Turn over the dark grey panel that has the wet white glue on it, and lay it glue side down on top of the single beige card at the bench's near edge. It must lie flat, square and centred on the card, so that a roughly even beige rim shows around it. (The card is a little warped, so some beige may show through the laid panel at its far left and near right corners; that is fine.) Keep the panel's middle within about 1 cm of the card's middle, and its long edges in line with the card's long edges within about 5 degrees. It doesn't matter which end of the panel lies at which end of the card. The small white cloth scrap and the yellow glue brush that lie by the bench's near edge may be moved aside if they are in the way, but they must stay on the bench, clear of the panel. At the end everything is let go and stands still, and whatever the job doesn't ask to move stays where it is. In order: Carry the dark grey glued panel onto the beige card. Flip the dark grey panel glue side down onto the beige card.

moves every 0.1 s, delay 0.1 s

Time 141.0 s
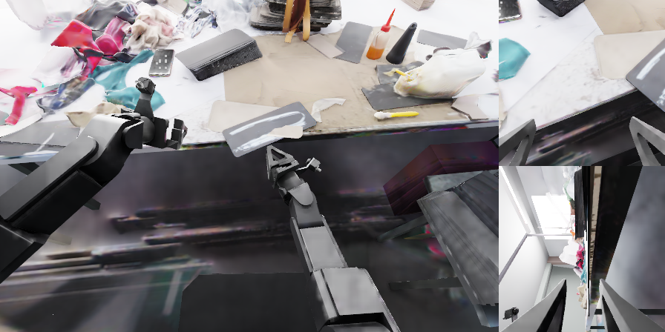C560 R516632340456499590500600500034e556607227 L450608342518570569597500474099e393572248

R493496515e512498519
R494495512e515498517
R496497508
R501500508
R497498510
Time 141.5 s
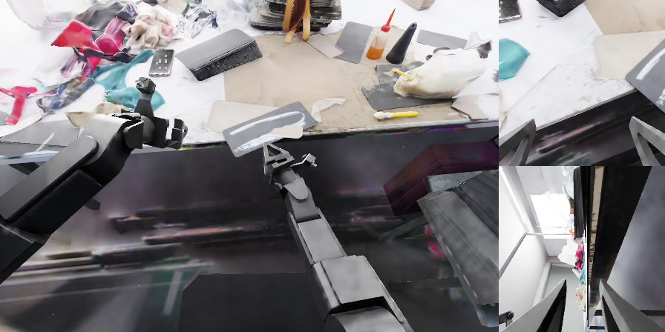C560 R513632343455500589501600500034e559607233 L450608342518570569597500475099e393572248

R497495510e509497514
R496495509e511497514
R497498508
R501499508
R500496505
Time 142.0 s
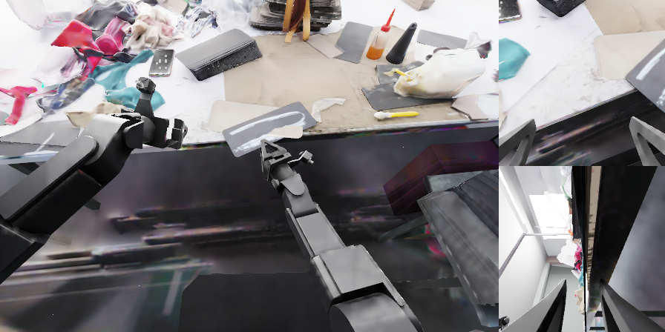C560 R511632346455500589501600500034e561606237 L450608342518570569597500475099e394572248

R500496503
R500496502
R500496503
R500496502
R500496502
R500496502
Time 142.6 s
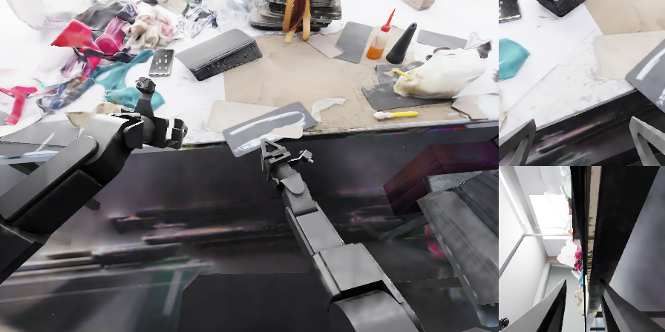C560 R512632347455500589500600500034e561606238 L450608342518570569597500475099e394572248

R499496502
R499497501
R499498500
hold
hold
R500498500499500500466
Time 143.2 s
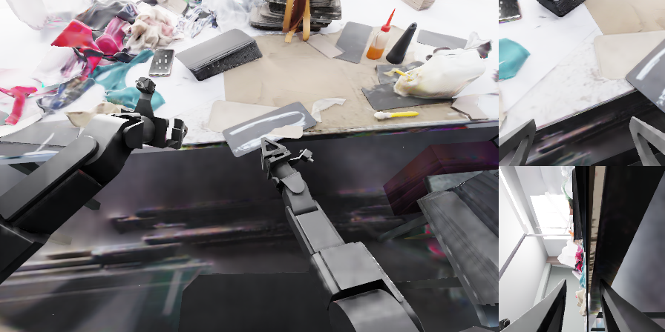C560 R512632348455500589500600500034e561606238 L450608342518570569597500475099e394572248

R500497500499500500466
R500495499501500500480
R500497499
hold
hold
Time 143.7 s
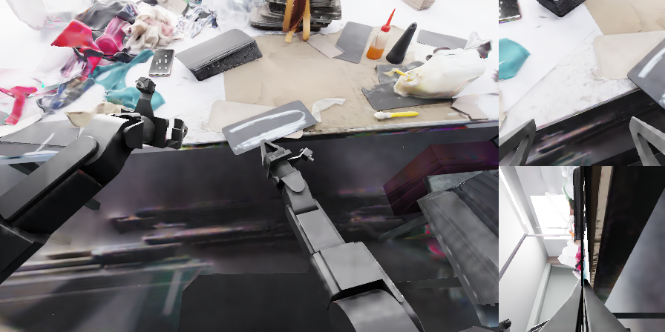C560 R512631348456500590500600500002e561606238 L450608342518570569597500475099e394572248

R500501498
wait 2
R500486499501500496499
R500473499502501493499
R502456499509502485499
R505450500514503476499e521498496
R507453500514503473499e525497501
R506458499514502471499
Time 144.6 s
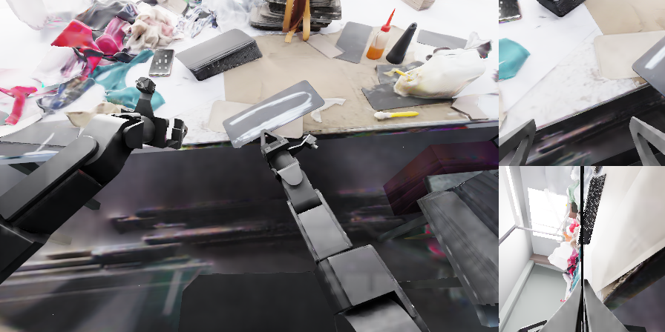C560 R512616348460502592533594512002e565606236 L450608342518570569597500475099e394572248

R505465500513504473499
R503471499511504473499
R505475500510505472499
R506475501511505472499
R506478503510505472499
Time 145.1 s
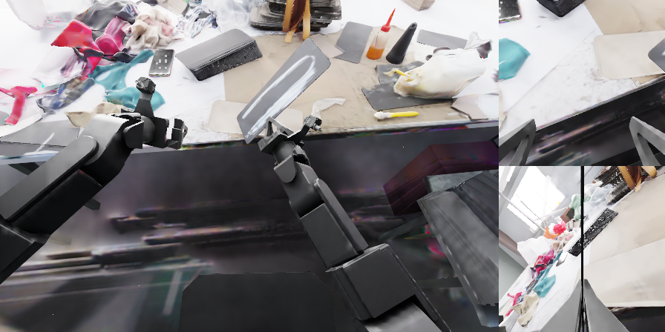C560 R515605348470502595577560522002e572605238 L450608342518570569597500475099e393572248

R506480504509506471499
R506484504507506471499
R504487503506505471499
R505489503506505471499
R507492504506506471499
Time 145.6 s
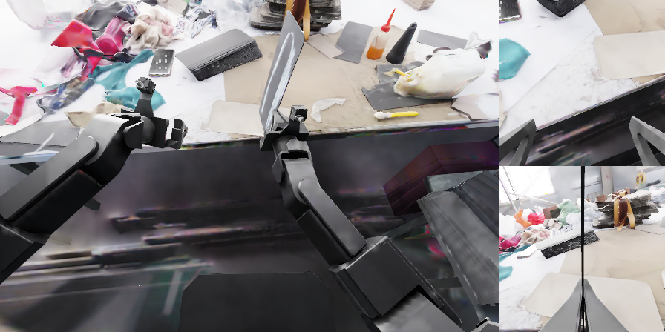C560 R518600349482501598598513517002e575604243 L450608342518570569597500475099e393572248

R507499504504506470499
R507507505501507469499
R508510504500507469499e504494512
R508510505500507470499
R509514505499507470499
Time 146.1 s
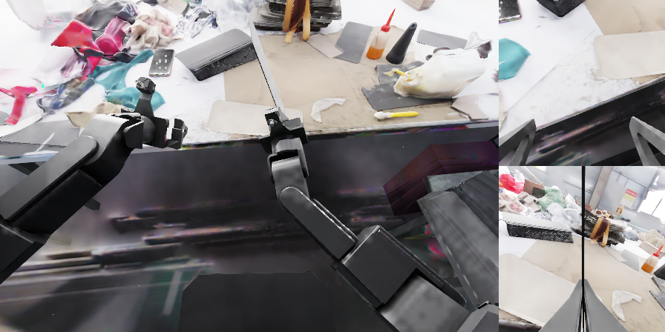C560 R520600349495500600591459505002e577601250 L450608342518570569597500475099e393572248

R509516506499507468499
R511519505498507468499
R510521505497507469499
R510522505496506469499
R510521506496506469499
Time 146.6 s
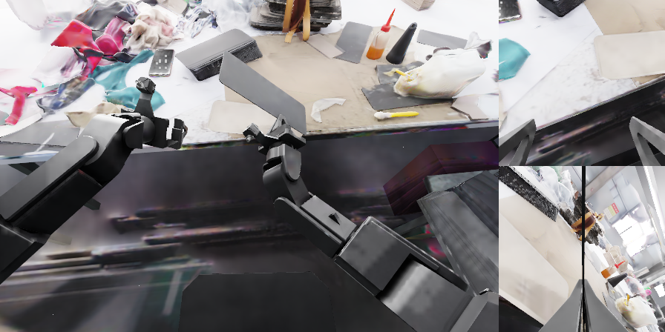C560 R523608349508500600551414496002e579599256 L450608342518570569597500475099e393572248

R510521505496505468499
R509522505495504468499
R508522504496503473499
R507523505497502479499
R506515504498501488499
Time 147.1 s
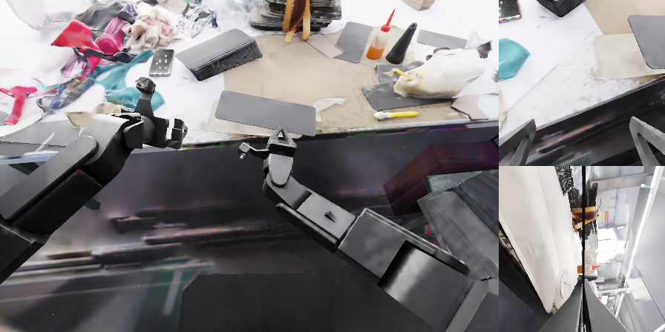C560 R525618350514499599507400498002e580597260 L450608342518570569597500475099e393572248

R505505504499501496499
R503497503
R502496503
R502496503
R502496503
R502497503
R501498502
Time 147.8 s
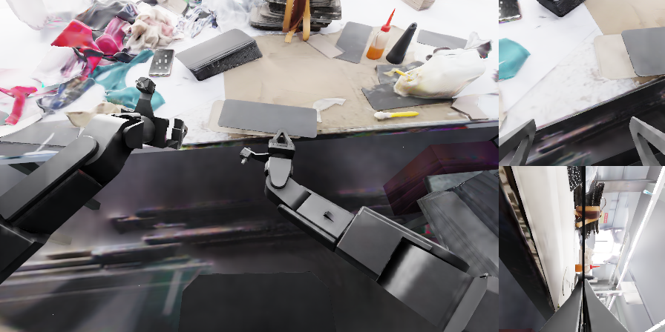C560 R526621351514500599500400500002e580596261 L450608342518570569597500475099e393572248

R501499501
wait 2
R496500506495500500499
R490500511491499500499
R485492516491499502499
R482489516492499503499
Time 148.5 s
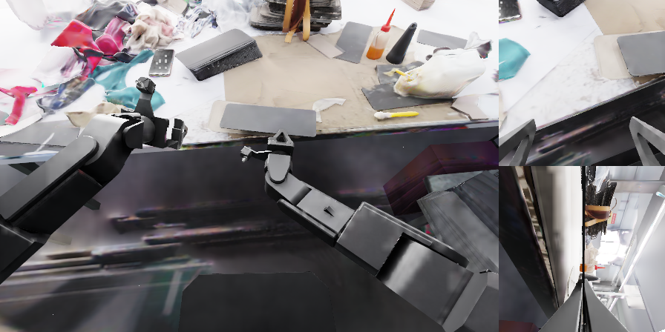C560 R526624353515510598497401510002e579595263 L450608342518570569597500475099e393572248

R480488514493499504499
R484492509494499503499
R489496506497499502499
R492500504498499503499
R493504503497499502499
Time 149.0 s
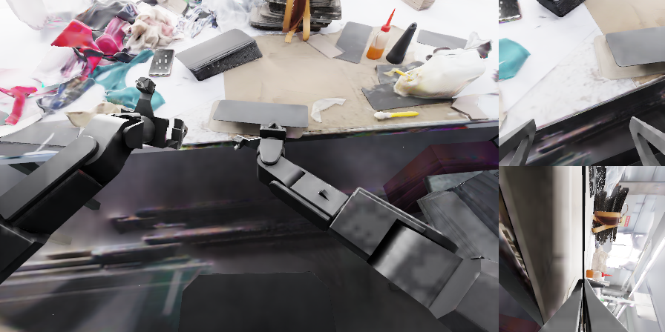C560 R520622358514520597499402520002e576594268 L450608342518570569597500475099e393572248

R495506502
R495506503498500501499
R494506503
R495502502
R496499501
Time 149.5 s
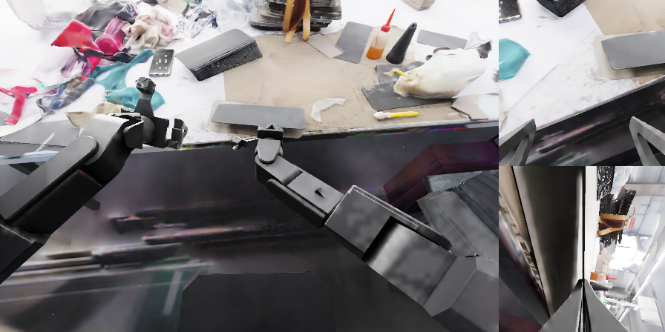C560 R519625359514523596498403524002e574593269 L450608342518570569597500475099e393572248

R497499500
R497499500
R497499500
R497499500
R497499500
R498499500
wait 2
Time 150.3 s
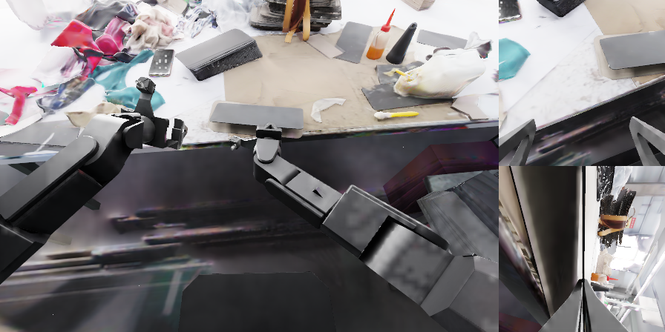C560 R518625360513524596499403524002e573593269 L450608342518570569597500475099e393572248

hold
R500498501491500502521
R501496502482500503521
R500487504484500504515
R501486506485500504500
R504494500492500502500
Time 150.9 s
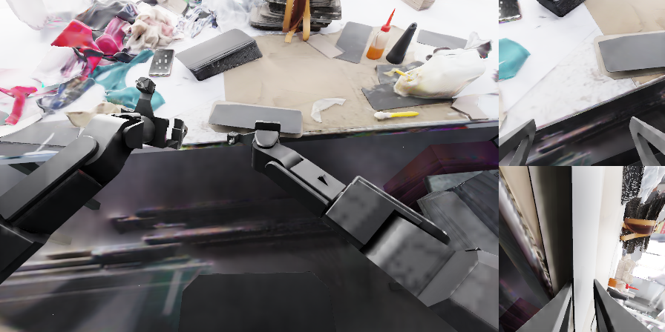C560 R516627359511552585503414552021e574592271 L450608342518570569597500475099e393572248

R503496496
R502501489
R503504484
R502504479
R502503477
